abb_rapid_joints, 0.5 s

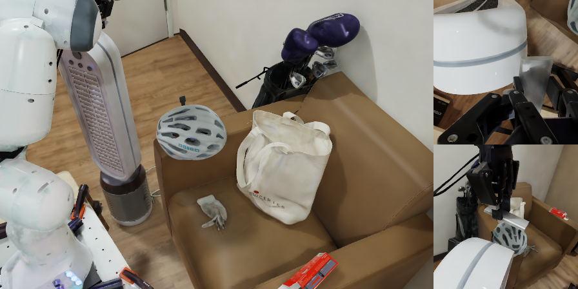R joints 27 34 33 -71 -13 93 -143, 418 520 421, -14 -6 -99, 35 -94 1, 33. Camera 35 -584 1050, 42 54 -73, 79 -61 0
MoveAbsJ [26.9,34.2,33.1,-71.1,-13.2,92.9,-143.1], vmax, fine, tool0;
g_MoveTo 33.3;

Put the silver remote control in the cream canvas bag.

MoveAbsJ [19.9,27.4,31.6,-80.8,-11.7,99.4,-144.8], vmax, fine, tool0;
g_MoveTo 18.7;
